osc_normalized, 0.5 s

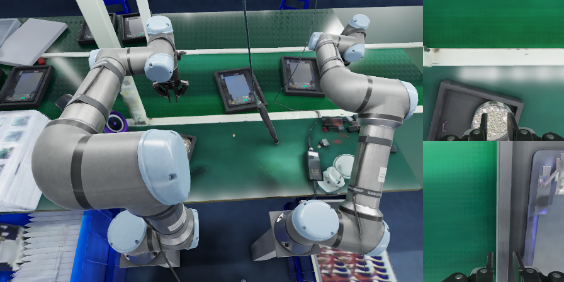R 821 -635 63, 19 3 -98, 13 99 5, 24. L 494 158 233, -1 0 -100, 0 -100 0, 25. Camera -142 43 936, 52 -3 -85, -6 -100 0

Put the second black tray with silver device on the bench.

[-0.132, -0.100, 0.225, 0.000, 0.000, 0.000, -0.51, 0.000, 0.000, 0.000, 0.000, 0.000, 0.000, 0.45]
